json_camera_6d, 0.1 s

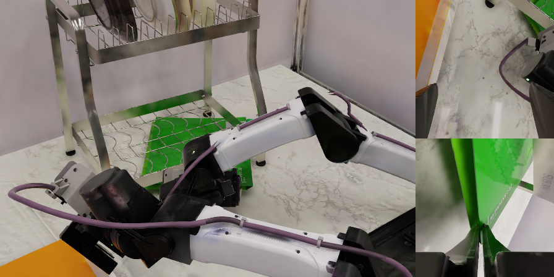R 58 103 1294, 10 -1 100, 4 -100 -1, 3. L -148 144 985, -42 -6 91, 60 -77 22, 84. Camera 826, 0 -84 -54
{"right": {"position": [0.058, 0.103, 1.294], "rotation": [-0.995, -0.041, 0.096, 0.041, -0.999, -0.010], "gripper": 0.003}, "left": {"position": [-0.148, 0.144, 0.985], "rotation": [-0.685, -0.635, -0.357, 0.598, -0.770, 0.222], "gripper": 0.084}}

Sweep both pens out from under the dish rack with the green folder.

{"right": {"position": [0.066, 0.113, 1.299], "rotation": [-0.989, -0.022, 0.149, 0.023, -1.000, 0.006], "gripper": 0.000}, "left": {"position": [-0.148, 0.144, 0.985], "rotation": [-0.686, -0.635, -0.356, 0.598, -0.770, 0.222], "gripper": 0.084}}
